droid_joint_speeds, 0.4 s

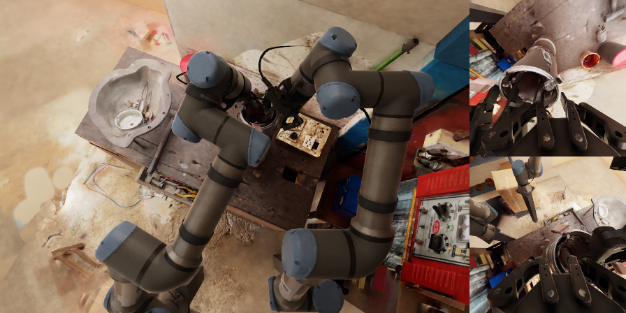R joints 81 -65 34 -43 -68 -136, 576 -169 500, -18 40 -90, 85 52 6, 38. L joints 51 -55 30 -89 -102 -165, 671 -129 501, 19 -41 -89, 85 52 -6, 37. Camera 291 -17 1248, 26 -4 -97, -15 -99 0

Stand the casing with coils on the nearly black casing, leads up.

[-0.01, 0.09, -0.22, 0.12, 0.00, -0.01, 0.56, 0.02, 0.01, -0.09, 0.08, -0.01, 0.02, 0.57]
